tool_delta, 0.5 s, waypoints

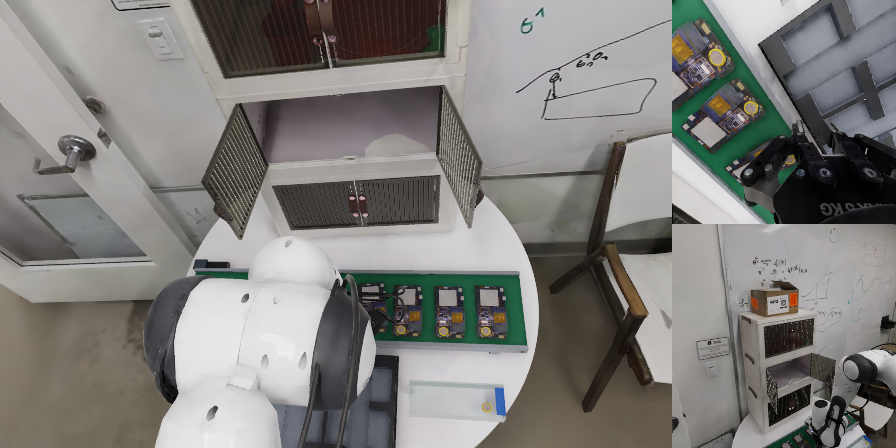R -165 1089 352, 1 100 0, -58 1 -81, 31. Camera 1166, -13 84 53, 99 15 0

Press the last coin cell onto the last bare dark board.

R678462487499500564499
